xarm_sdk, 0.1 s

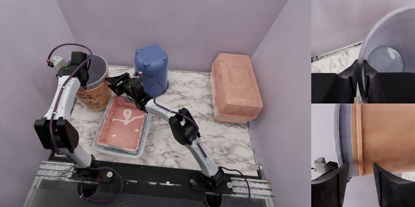R 432 267 233, 60 80 -3, -2 -2 -100, 48. L 364 453 267, 28 79 -55, 94 -33 0, 12. Camera -137 -14 939, 54 3 -84, 8 -100 2
right.set_servo_cartesian([432.3, 267.0, 232.8, -91.6, 0.2, -37.1])
right.set_gripper_position(459)
left.set_servo_cartesian([364.4, 452.8, 266.8, -179.7, -56.9, 70.4])
left.set_gripper_position(117)

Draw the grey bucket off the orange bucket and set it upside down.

right.set_servo_cartesian([415.0, 281.2, 235.6, -91.6, 0.2, -35.1])
left.set_servo_cartesian([364.5, 452.8, 266.8, -179.7, -56.9, 70.4])
left.set_gripper_position(0)
